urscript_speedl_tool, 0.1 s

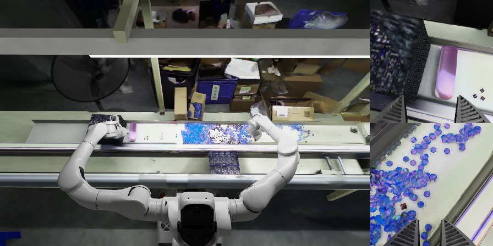R 511 1338 768, 23 95 18, 63 0 -78, 30. L -428 1195 726, -10 88 46, 98 1 20, 71. Camera 1381, 0 83 56, 100 0 0

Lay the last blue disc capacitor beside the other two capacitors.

speedl(in_tool([-0.005, 0.004, 0.018, 0.00, 0.00, 0.00]), a=5) # right
rq_move(187) # right
speedl(in_tool([0.000, 0.000, 0.000, 0.00, 0.00, 0.00]), a=5) # left
rq_move(102) # left
